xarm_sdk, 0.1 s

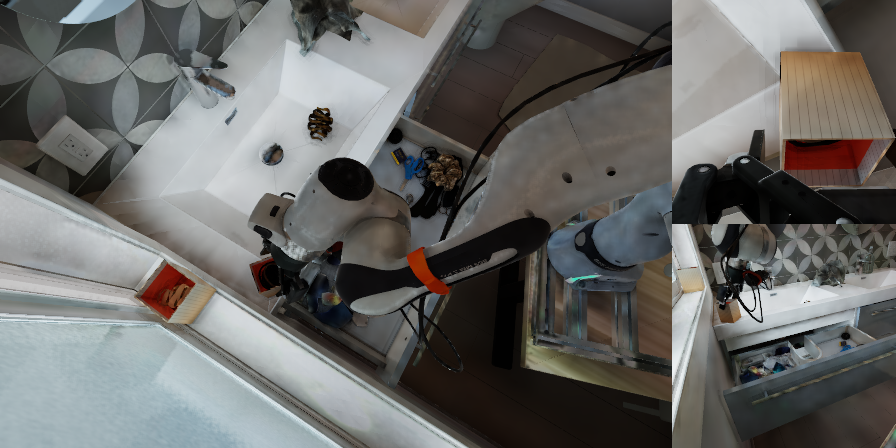R 708 247 64, 37 28 -89, -60 80 1, 88. Camera 554 326 751, 7 -29 -95, -97 -23 -1
arm.set_servo_cartesian([708.2, 246.8, 63.9, 179.6, 27.6, -143.1])
arm.set_gripper_position(850)

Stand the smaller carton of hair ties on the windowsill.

arm.set_servo_cartesian([707.9, 246.7, 62.9, 179.5, 28.0, -143.6])
arm.set_gripper_position(627)
